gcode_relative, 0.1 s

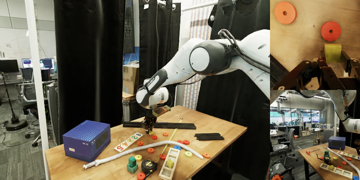R 673 -202 35, 0 1 -100, -3 100 1, 27. Camera 123 463 531, 69 -68 -25, -70 -71 -1

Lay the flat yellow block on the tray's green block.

G91 G1 X-5.6 Y14.5 Z10.4 A-0.1 B-0.1 C-1.0 S0.3
